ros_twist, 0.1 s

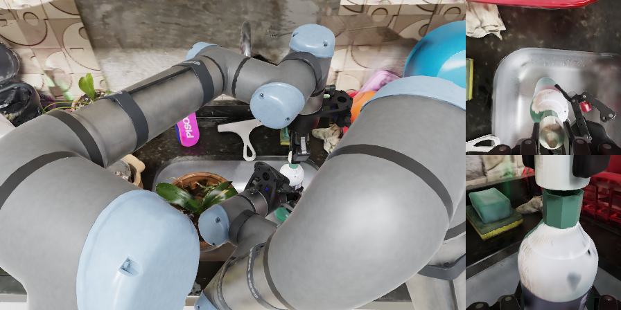R 547 -160 152, 66 -58 -47, -66 -75 0, 60. L 545 -158 276, 0 -1 -100, -100 -9 0, 28. Camera -2 -45 948, 63 4 -78, 3 -100 -3

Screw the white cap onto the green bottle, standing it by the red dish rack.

right_twist: {linear: {x: 0.000, y: 0.000, z: 0.000}, angular: {x: 0.00, y: 0.00, z: 0.00}}
right_gripper: {position: 0.020}
left_twist: {linear: {x: 0.000, y: 0.003, z: -0.019}, angular: {x: 0.00, y: 0.00, z: 0.00}}
left_gripper: {position: 0.000}
